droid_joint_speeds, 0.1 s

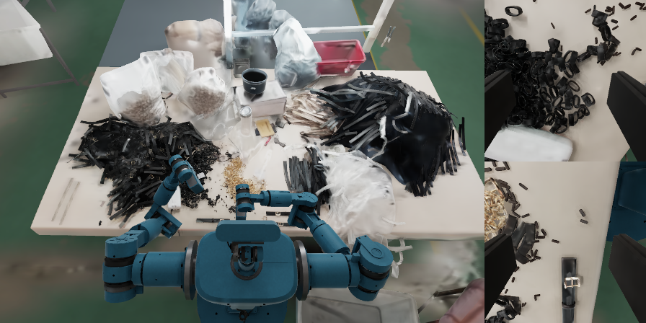R joints 152 -109 11 84 61 -105 7, 325 18 90, 0 2 -100, -100 0 0, 60. L joints -120 -93 128 -116 -26 127 6, 458 231 136, 10 -19 -98, -88 -48 0, 60. Camera -148 22 1396, 51 -1 -86, 1 -100 1

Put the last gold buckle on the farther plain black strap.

[0.11, 0.23, 0.21, 0.39, 0.27, -0.69, 0.13, 0.17, 0.00, 0.00, 0.00, 0.00, 0.00, 0.00, 0.00, 0.17]
